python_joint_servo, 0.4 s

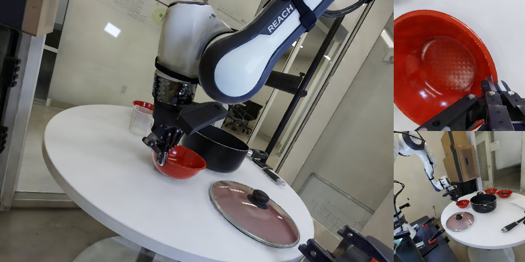R joints 21 38 2 -117 -38 150 36, 535 192 52, 10 -27 -96, -35 89 -29, 3. Camera 136 474 275, 73 -64 -24, -54 -75 38
arm.servo_j([0.369, 0.661, 0.030, -2.046, -0.669, 2.610, 0.624])
arm.gripper.move(0.003)

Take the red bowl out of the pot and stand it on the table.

arm.servo_j([0.385, 0.677, 0.012, -2.036, -0.695, 2.637, 0.650])
arm.gripper.move(0.000)
